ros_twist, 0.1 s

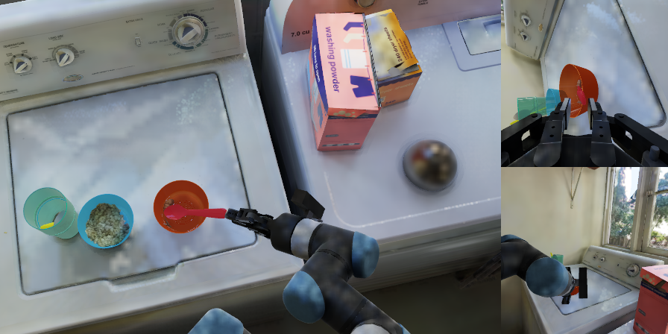R 482 -50 103, 53 70 -48, -20 -45 -87, 23. Camera 151 -12 1274, 35 -7 -94, -19 -98 0

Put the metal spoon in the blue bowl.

twist: {linear: {x: 0.005, y: 0.003, z: -0.002}, angular: {x: 0.00, y: 0.00, z: 0.00}}
gripper: {position: 0.022}
